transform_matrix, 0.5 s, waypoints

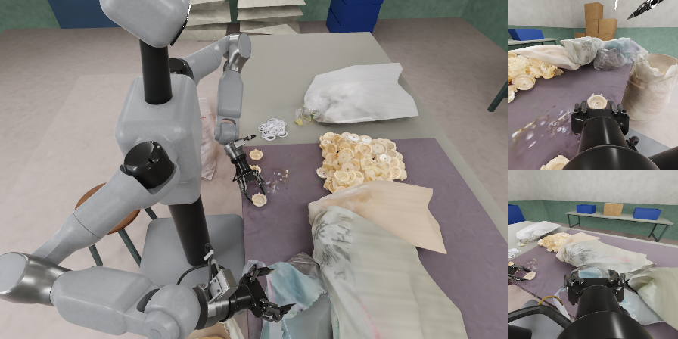R 306 -444 254, 76 33 -56, 40 -92 2, 88. L 282 -6 23, 40 -75 -53, -88 -47 1, 58. Camera 216 -725 991, 4 67 -74, 100 -6 0
right matrix: 0.503 0.402 0.765 0.306 0.236 -0.916 0.325 -0.444 0.831 0.017 -0.556 0.254; gripper: 0.088
left matrix: 0.256 -0.880 0.400 0.282 -0.464 -0.475 -0.748 -0.006 0.848 0.006 -0.530 0.023; gripper: 0.058

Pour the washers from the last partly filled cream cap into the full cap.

left matrix: 0.260 -0.878 0.401 0.284 -0.464 -0.478 -0.746 -0.007 0.847 0.008 -0.531 0.015; gripper: 0.076
